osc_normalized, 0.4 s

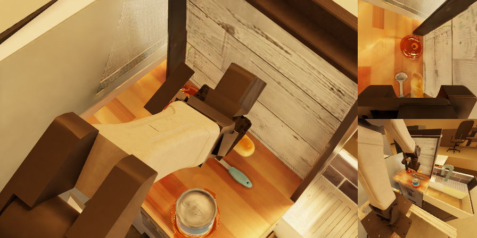R 417 80 82, 41 37 -83, 89 1 45, 28. Camera 107 -119 806, 33 35 -88, 73 -69 0

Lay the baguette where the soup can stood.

[-0.220, 0.294, -0.038, 0.001, 0.135, -0.066, 0.60]
